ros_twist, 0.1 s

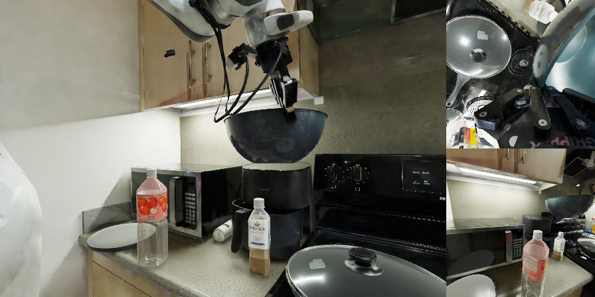R 476 -169 390, 37 -15 -92, 82 52 25, 7. Camera -39 -291 316, 86 51 0, 51 -86 -1

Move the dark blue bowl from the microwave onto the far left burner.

twist: {linear: {x: -0.020, y: -0.127, z: -0.012}, angular: {x: 0.01, y: -0.01, z: -0.05}}
gripper: {position: 0.000}
